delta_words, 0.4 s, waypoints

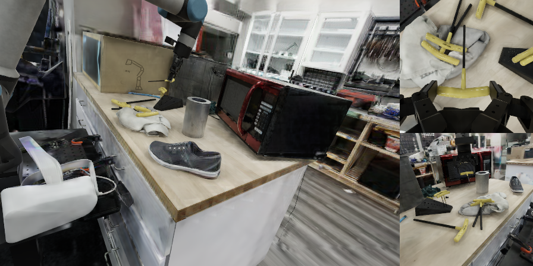R -110 124 926, -24 97 -2, 2 3 100, 75. Camera 325, 7 37 93, 98 -19 0

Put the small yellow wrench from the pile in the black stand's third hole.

R right 34 down 45 away 92 tipaway 7 ccw 15 tipright 22 close 40
